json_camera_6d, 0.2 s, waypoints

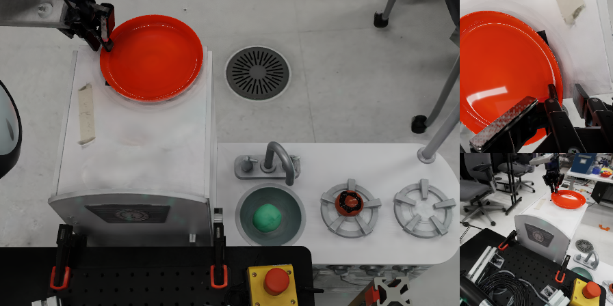R -230 -196 959, 29 50 82, -91 -11 39, 24. Camera 808, 0 -43 -90
{"arm": {"position": [-0.230, -0.196, 0.959], "rotation": [-0.286, 0.859, -0.425, -0.914, -0.111, 0.391], "gripper": 0.024}}

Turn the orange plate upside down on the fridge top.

{"arm": {"position": [-0.229, -0.195, 0.965], "rotation": [-0.285, 0.866, -0.410, -0.916, -0.120, 0.382], "gripper": 0.000}}
